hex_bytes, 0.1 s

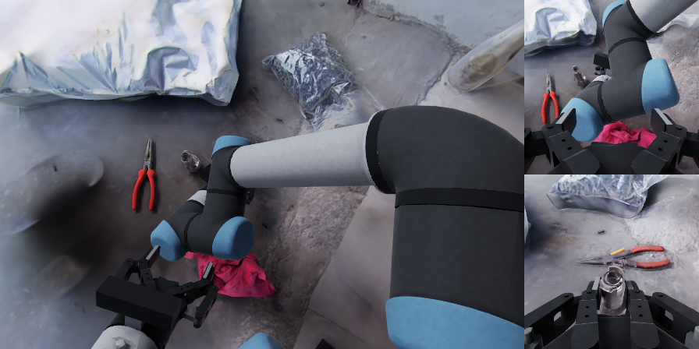R -40 798 155, 48 61 62, 79 0 -61, 24. L -130 540 -48, 18 80 58, 96 0 -29, 85. Camera 860, 0 98 17, 100 0 0

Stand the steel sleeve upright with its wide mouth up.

82E8007DC800800800FF47FB7FC80E800800800003
